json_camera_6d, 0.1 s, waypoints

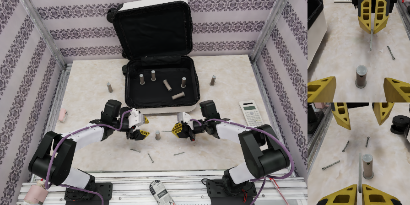R 92 130 952, -91 23 35, 4 -79 61, 3. L -30 114 951, 92 15 37, 8 83 -55, 51. Camera 977, -4 -54 -84
{"right": {"position": [0.092, 0.130, 0.952], "rotation": [-0.416, -0.569, -0.709, 0.036, -0.790, 0.612], "gripper": 0.003}, "left": {"position": [-0.030, 0.114, 0.951], "rotation": [0.392, -0.532, -0.750, 0.085, 0.833, -0.547], "gripper": 0.051}}

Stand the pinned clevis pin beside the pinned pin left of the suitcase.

{"right": {"position": [0.093, 0.113, 0.960], "rotation": [-0.360, -0.521, -0.774, 0.060, -0.841, 0.538], "gripper": 0.000}, "left": {"position": [-0.030, 0.120, 0.955], "rotation": [0.388, -0.520, -0.761, 0.051, 0.837, -0.545], "gripper": 0.051}}
